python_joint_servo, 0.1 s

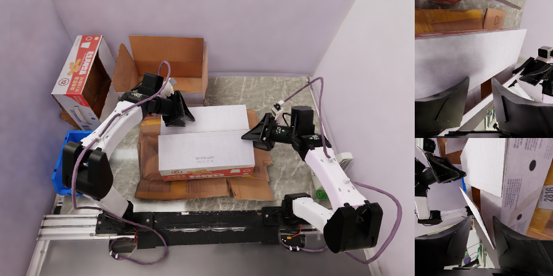R joints 5 59 43 -26 -49 44, 229 -145 213, 43 79 -44, 0 -48 -87, 49. L joints -22 91 77 -40 30 -37, 319 70 205, 31 -66 -69, -3 -73 68, 50. Camera -191 45 943, 50 -6 -86, -5 -100 4
right.servo_j([0.087, 1.022, 0.747, -0.462, -0.855, 0.773])
right.gripper.move(0.049)
left.servo_j([-0.383, 1.597, 1.352, -0.694, 0.520, -0.646])
left.gripper.move(0.050)

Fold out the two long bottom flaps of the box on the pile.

right.servo_j([0.097, 0.975, 0.725, -0.344, -0.864, 0.901])
right.gripper.move(0.054)
left.servo_j([-0.381, 1.608, 1.345, -0.723, 0.510, -0.635])
